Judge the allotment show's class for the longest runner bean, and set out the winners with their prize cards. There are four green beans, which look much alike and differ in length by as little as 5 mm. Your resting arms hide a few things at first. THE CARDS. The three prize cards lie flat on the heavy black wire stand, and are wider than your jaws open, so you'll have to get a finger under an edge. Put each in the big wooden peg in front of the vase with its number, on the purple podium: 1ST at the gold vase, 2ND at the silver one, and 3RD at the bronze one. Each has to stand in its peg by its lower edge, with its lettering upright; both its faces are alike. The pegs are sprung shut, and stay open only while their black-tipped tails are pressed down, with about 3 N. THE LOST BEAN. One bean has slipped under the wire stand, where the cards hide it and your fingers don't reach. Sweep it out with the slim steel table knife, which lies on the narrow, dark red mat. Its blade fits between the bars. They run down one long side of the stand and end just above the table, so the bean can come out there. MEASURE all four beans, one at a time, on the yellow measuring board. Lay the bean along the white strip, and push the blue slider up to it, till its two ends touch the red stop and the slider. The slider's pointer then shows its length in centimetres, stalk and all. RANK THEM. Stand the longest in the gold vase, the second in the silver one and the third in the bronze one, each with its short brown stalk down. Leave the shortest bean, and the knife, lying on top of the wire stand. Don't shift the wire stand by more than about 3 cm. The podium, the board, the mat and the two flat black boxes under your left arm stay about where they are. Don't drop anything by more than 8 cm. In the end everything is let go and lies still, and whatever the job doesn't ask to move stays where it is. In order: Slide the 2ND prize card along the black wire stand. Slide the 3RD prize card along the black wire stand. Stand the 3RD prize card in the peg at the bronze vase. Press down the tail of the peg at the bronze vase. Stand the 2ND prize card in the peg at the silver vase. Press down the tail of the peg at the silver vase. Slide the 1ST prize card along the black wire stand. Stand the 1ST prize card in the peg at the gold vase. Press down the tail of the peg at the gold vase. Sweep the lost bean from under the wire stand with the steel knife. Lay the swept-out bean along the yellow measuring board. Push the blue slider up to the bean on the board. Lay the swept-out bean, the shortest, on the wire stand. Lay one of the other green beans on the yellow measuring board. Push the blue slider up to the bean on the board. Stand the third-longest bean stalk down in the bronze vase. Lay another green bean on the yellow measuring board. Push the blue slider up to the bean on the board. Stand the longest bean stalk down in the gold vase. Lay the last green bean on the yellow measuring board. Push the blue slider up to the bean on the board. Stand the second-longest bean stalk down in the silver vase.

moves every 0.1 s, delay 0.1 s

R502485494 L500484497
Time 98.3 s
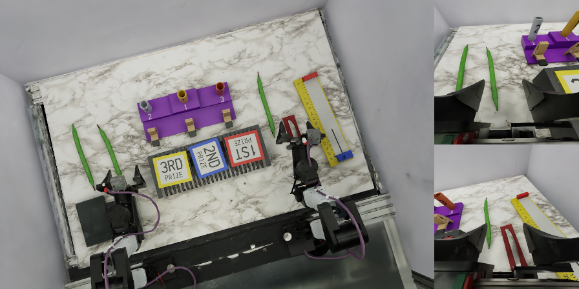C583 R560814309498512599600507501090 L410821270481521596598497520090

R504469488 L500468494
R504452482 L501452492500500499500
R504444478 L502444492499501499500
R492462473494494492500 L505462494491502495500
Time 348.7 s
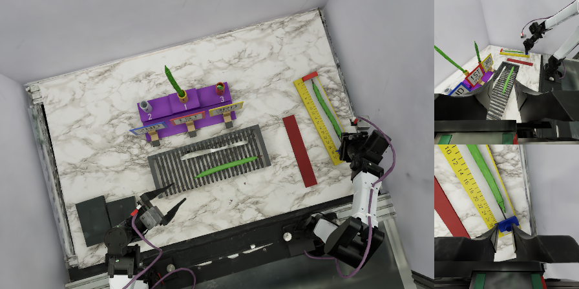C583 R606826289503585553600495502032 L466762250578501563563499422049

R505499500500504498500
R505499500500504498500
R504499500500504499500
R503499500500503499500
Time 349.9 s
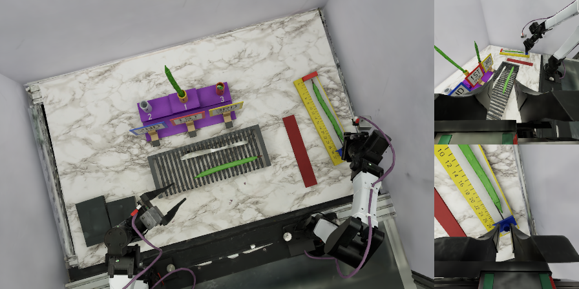C583 R608826289508585553600493497021 L466762250578501563563499422049

R498500500500499501493
R498500500500499501493
R499500499500499501493
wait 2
R497500504
R496501508
R496501508
R497501510500501501490
R496501513
R496501514
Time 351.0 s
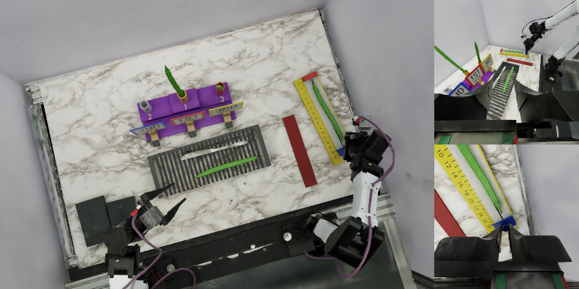C583 R608826289508584553600493497016 L466762250578501563563499422049

R496501513
R497501511
R497501511
R497501511
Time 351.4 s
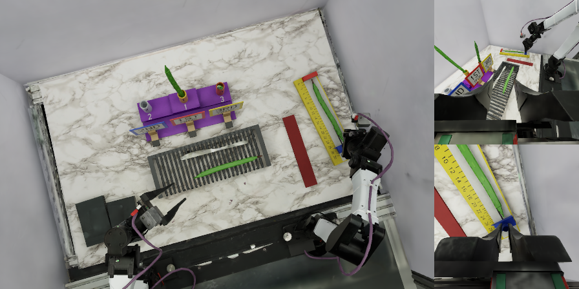C583 R607826292507584553600493497016 L466762250578501563563499422049

R498501510
R498501508
R499501507
R499501506
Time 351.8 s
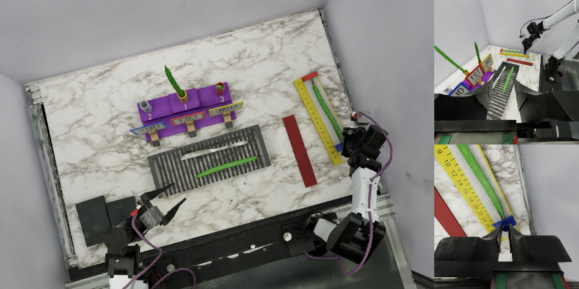C583 R607826293507584553600493497016 L466762250578501563563499422049

R499501506
R500501506
R500501505
R500501504
R500501504
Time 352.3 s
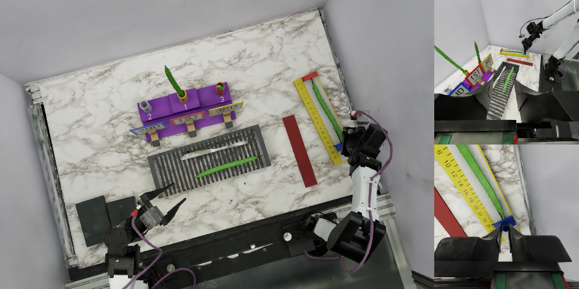C583 R606826293507585552600493497016 L466762250578501563563499422049

R500501504
R500501504
R500501504
R500501504
R500501504
R500501504
R500501504
R501501499
R503502494
R504502490501499500490
R505502485
R503502486
R502502486
R502503488
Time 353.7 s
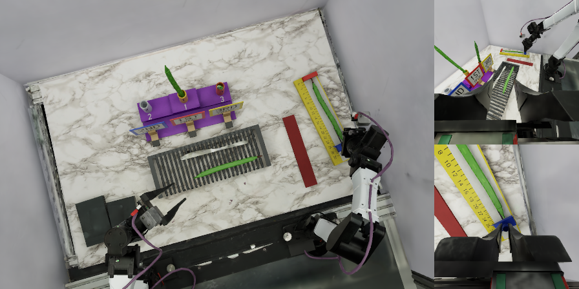C583 R607825293507584554600494497016 L466762250578501563563499422049

R501503489
R501503489498499499521
R501503489498499499521
R501503489498499499519
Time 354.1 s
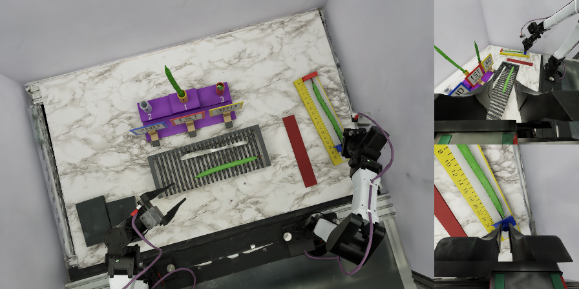C583 R607826292506584553600494497026 L466762250578501563563499422049

R502497495
R501497497
R500497500
R500497501
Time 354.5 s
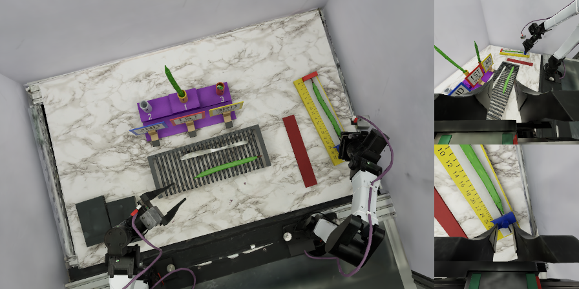C583 R607827290506585552600494498036 L466762250578501563563499422049

R500497502
R501497502
R501482502
R501467501
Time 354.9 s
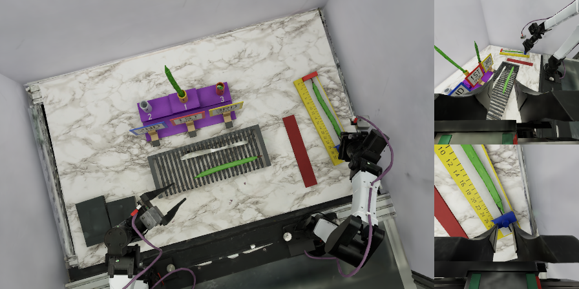C583 R607827289506585552600494498036 L466762250578501563563499422049

R498454509502496500500
R496448520503493500500
R485466537503484503500
R473487549502476505500
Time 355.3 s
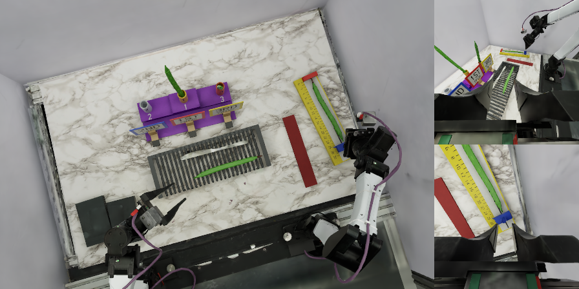C583 R608816291507584554600492499036 L466762250578501563563499422049

R463506559501469507500
R460513564501467508500
R463509565503467507500
R464504567506468507500
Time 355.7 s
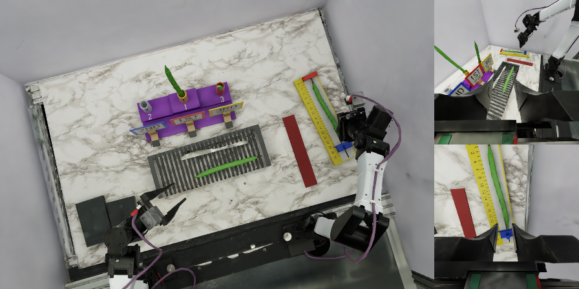C583 R600814308488583554596497526036 L466762250578501563563499422049

R471513552506474505500
R476525535504481505500
R484531517502488504500
R490529513503493502500
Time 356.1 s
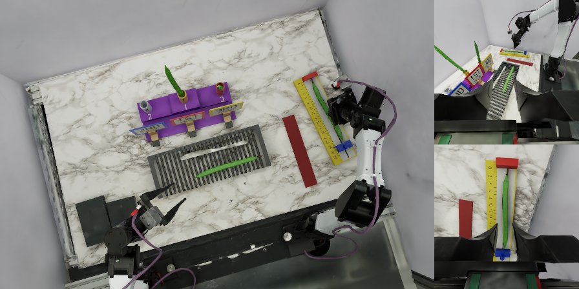C583 R594817321473581552589500546036 L466762250578501563563499422049

R492525511503495502500
R492524508502496502500
R492523509502497502500
R492523507501497502500
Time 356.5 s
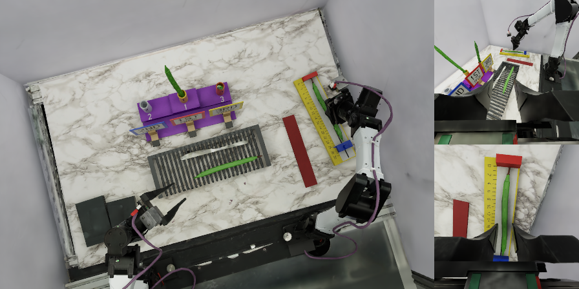C583 R593823323471580552587500549036 L466762250578501563563499422049

R492523506501497502500
R492523506501497502500
R492519506501497502500
R492515505501497502500
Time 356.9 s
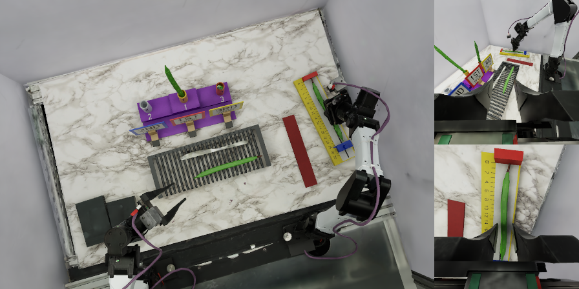C583 R594827323471580553587499550036 L466762250578501563563499422049

R492511506501497502500
R492510505501497502500
R491510504500498503500
R491511503500498503500
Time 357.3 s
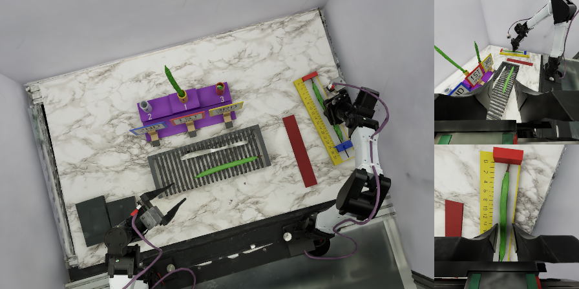C583 R594828324471580553587499550036 L466762250578501563563499422049

R492510502499498503500
R494507501
R497502501
R498501501
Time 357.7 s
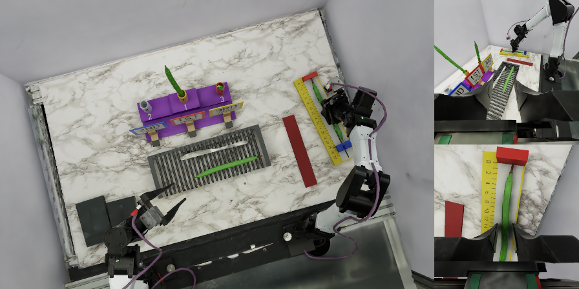C583 R592831324468579553586500551036 L466762250578501563563499422049

hold
hold
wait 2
R500501499499500500464
R500501500500500500464
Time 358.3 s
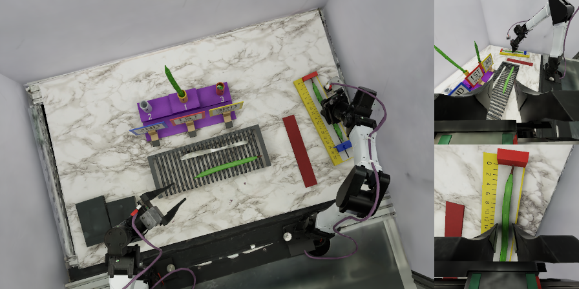C583 R592831325468579553586500552030 L466762250578501563563499422049

R500501499499500500477
R499501498499500500485
R499501498499500500485
R499501498499500500485
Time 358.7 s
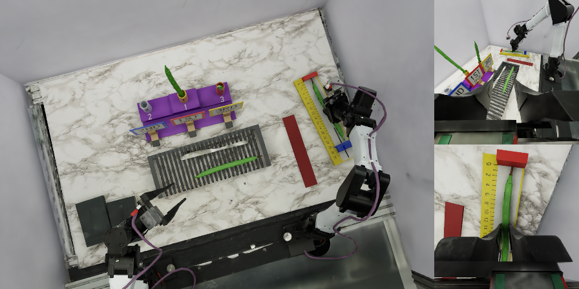C583 R592831325468578553586500552017 L466762250578501563563499422049

R499501498
R499501498
R498484497
R496468495
R491450491499501501490
R490433490501503502490
R476425480501508506490
R463424469501512511490
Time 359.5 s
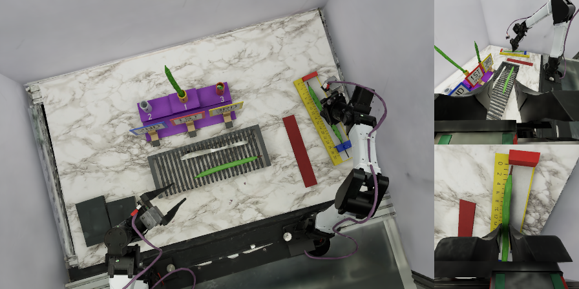C583 R587825321465581547585507552017 L466762250578501563563499422049

R449433457497516516490
R441445448492518519490
R437455445484520522490
R436459447480521523490
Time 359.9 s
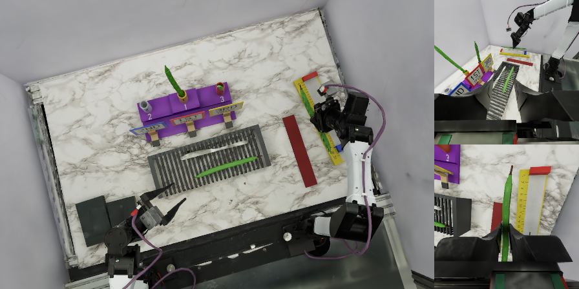C583 R571806310460578548589519543017 L466762250578501563563499422049

R436460451475521523490
R438459452472522523490
R440456457470521522490
R442452462470521522490
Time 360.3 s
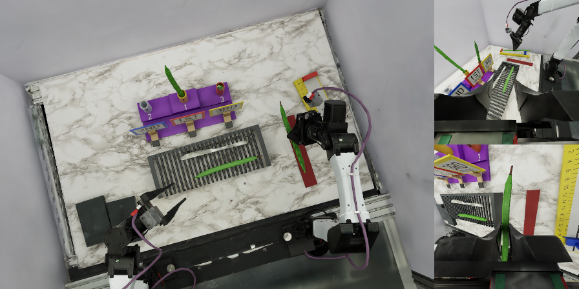C583 R553799297452580536588542524017 L466762250578501563563499422049

R443450464470521521490
R444454465469520520490
R444458465466520518490
R444461468465519516490
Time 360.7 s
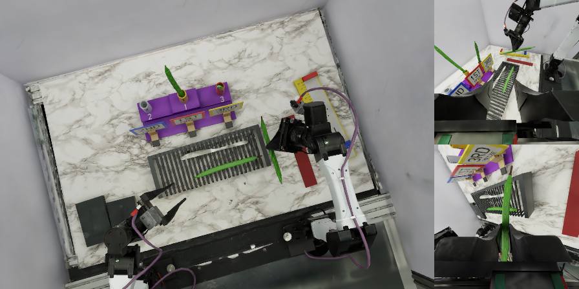C583 R532787285441579517579561491017 L466762250578501563563499422049

R445465471463519512490
R446470474462518509490
R448474477461517505490
R451477479460516502490
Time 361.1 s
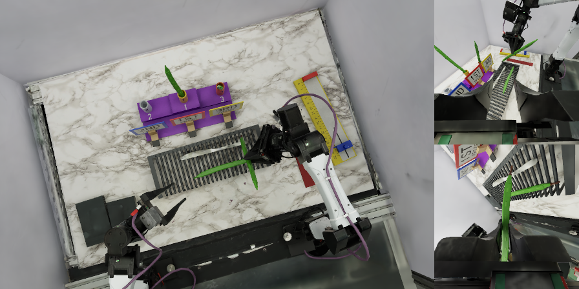C583 R514781276435576497570558459017 L466762250578501563563499422049

R454480482460514499490
R457483483460512496490
R459484483460511494490
R460485482460510493490
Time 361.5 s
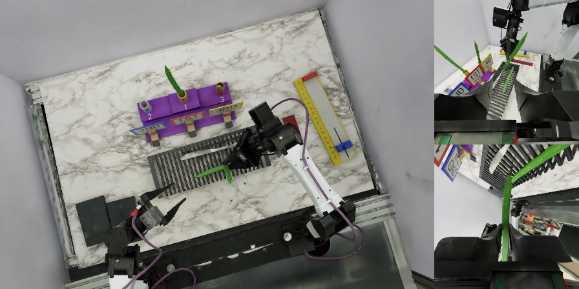C583 R498779271436573475567535434017 L466762250578501563563499422049

R463485480464509494490
R466485480469508495490
R470486480479506497490
R473487482487505499490
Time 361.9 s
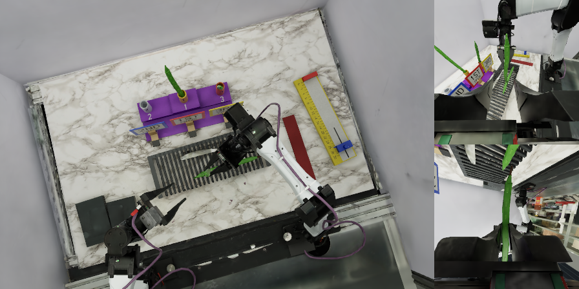C583 R484780266441566455565506424017 L466762250578501563563499422049

R483486489493504501490
R490486498497504503490
R497487505499504503490
R499488506501504503490
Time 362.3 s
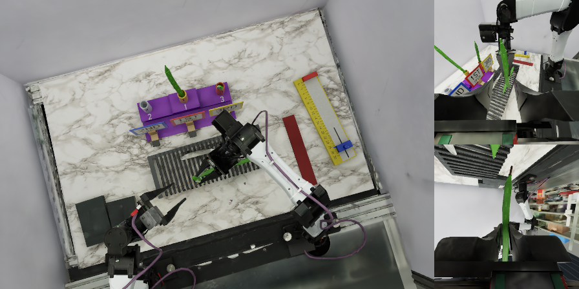C583 R479780261442564450564497423017 L466762250578501563563499422049

R500488506501503504490 L509499508499499499500
R500488506501503504490 L519498515
R501489504501502504490 L525497521
R501490502501501503490 L525492523500499498500
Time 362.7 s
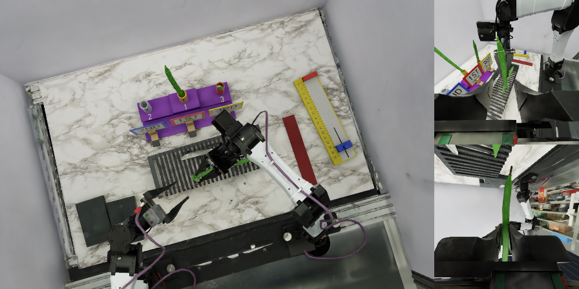C583 R478780261441563450562497422017 L469764252578503562562497422049

R502491501502501503490 L519487522503497498500
R503492501 L517484520504497498500
R503492501 L517484518505498498500
R503494500 L518484518505498498500
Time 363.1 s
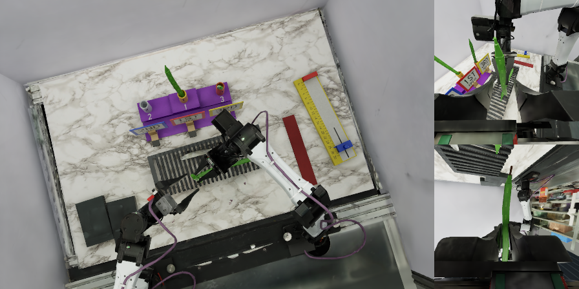C583 R478779262440563451562498422017 L475765257578505563563495422049

R502497499 L513486513504499498500
R501501499 L507486509504499498500
R500504499 L503485505504499498500
R500504499 L502485503504499498500
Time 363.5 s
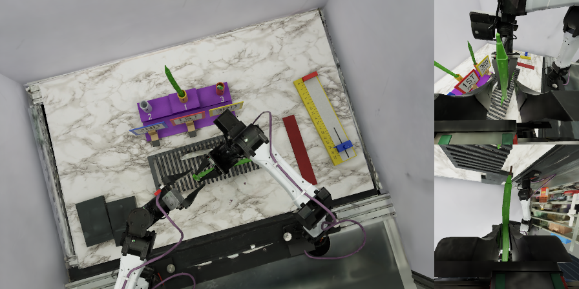C583 R478776262438562452562501421017 L479765261577505563563495423049

R500504499 L503485502504500498500
R500503499 L503486502504500498500
R500503499 L503488501503501499500
R500502499 L502493501
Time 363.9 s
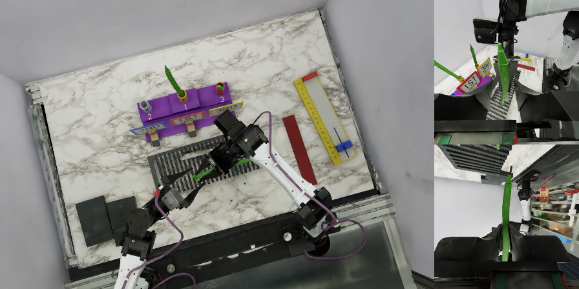C583 R478777262438562452561500421017 L479763262577502564564496423049

L501498500
L501502500
L501503500
L500503500
L500502499
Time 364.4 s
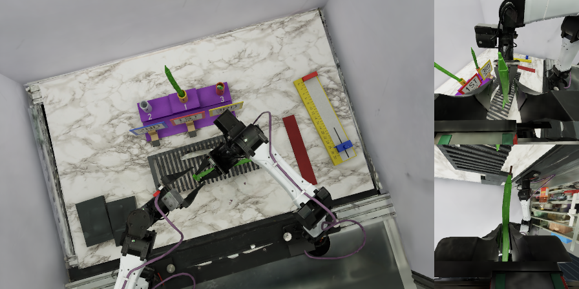C583 R479777262438562452561500421017 L480761262577501564564497423049

hold
hold
L500501499500500500482
L501501497500500500482
L502501497500500500460
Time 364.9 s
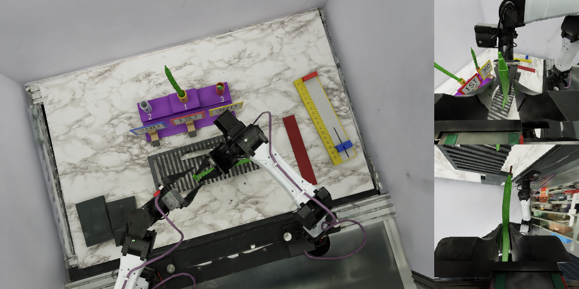C583 R479777262438562452561500421017 L480761262577501564564497423039

L501501498500500500467
L500501498500499500477
L499501498500499500483
L499501498500499500483
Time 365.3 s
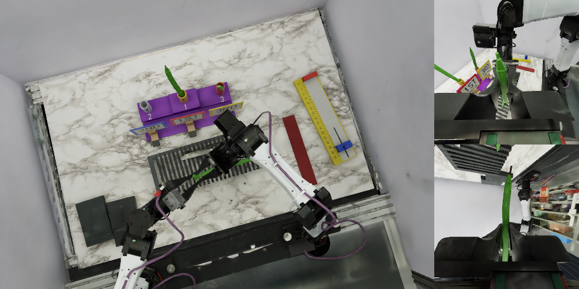C583 R479777262438562452561500421017 L480761262578501563563497422017

L499501498500499500483
L499501499
L499501499
L499502499
L499502499
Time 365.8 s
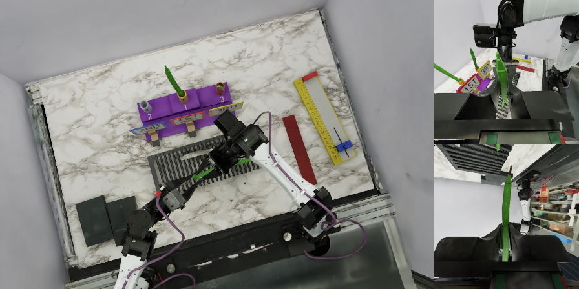C583 R479777262438562452561500421017 L480761262577501563563497423017

L500501499
hold
hold
hold
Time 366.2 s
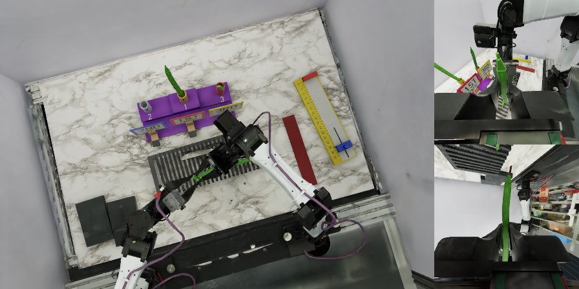C583 R478777261438562452562500421017 L480761261577501564564497423017

R500500501500500499529
R500500501500500499529
R500500501500500499526
hold
hold
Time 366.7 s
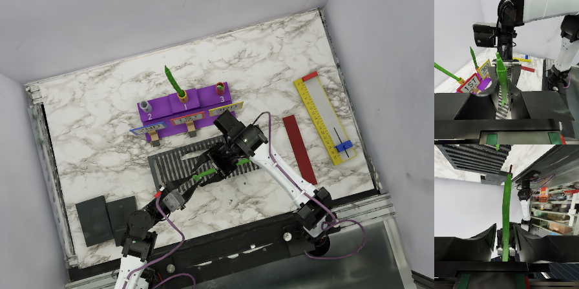C583 R478777261438562452562500421044 L480761261577501564564497423017

hold
hold
hold
R500503501
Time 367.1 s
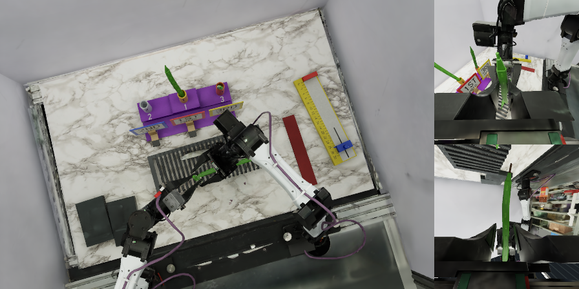C583 R478776261438562452562500421044 L480761261577501564564497423017

R511501509
R522498517
R533496525504500501500 L490491494
R538497527507499501500 L481483487
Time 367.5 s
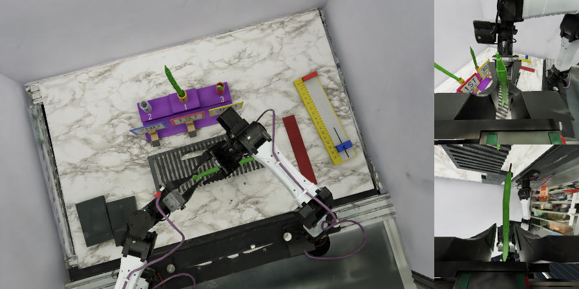C583 R482774265438562453560501420044 L480761261577501564564497423017

R537501522516498503500 L466473495499492500490
R534502519525497505500 L455467505499485500490
R531503517533497507500 L448464524497475499490
R530500517539497509500 L441466538495468499490
